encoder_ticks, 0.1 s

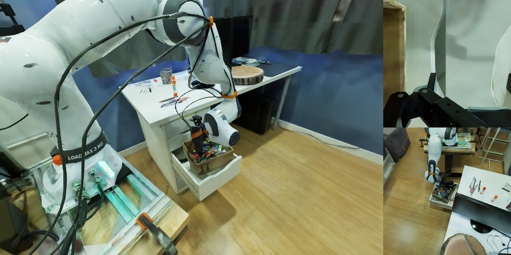R joints -19 66 -1 -103 83 107 -78, 526 58 -99, 25 91 -32, 9 30 95, 88. Camera -40 -475 431, 59 57 -57, 66 -75 -7
1837,2797,2042,875,2988,3267,1165,88

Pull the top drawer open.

1845,2801,2048,879,2994,3280,1165,87
